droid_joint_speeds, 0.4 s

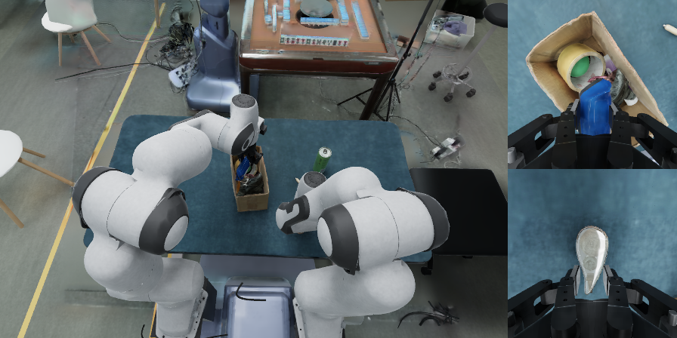R joints 2 -3 10 -170 3 167 142, 309 -184 46, -1 0 -100, -6 100 0, 29. L joints 2 0 -26 -131 0 131 -44, 468 44 211, 0 0 -100, -41 -91 0, 32. Camera -114 -19 1136, 51 3 -86, 6 -100 0

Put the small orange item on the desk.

[-0.01, 0.10, -0.03, 0.02, -0.14, 0.09, 0.11, 1.00, 0.00, 0.00, 0.00, 0.00, 0.00, -0.01, 0.01, 0.63]
